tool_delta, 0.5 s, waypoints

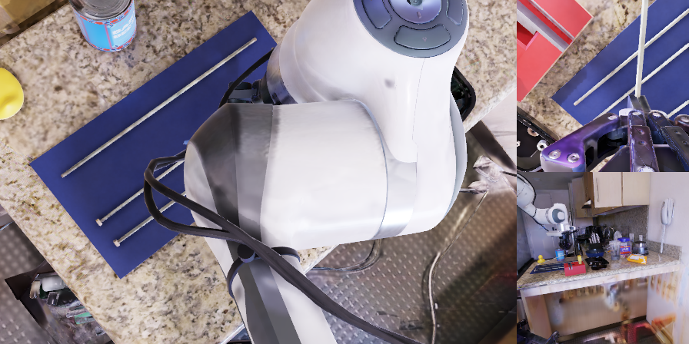R 129 598 134, -2 100 2, -100 -2 8, 3. Camera 708, 19 98 11, 98 -19 0

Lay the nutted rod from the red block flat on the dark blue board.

R456538516503501579497
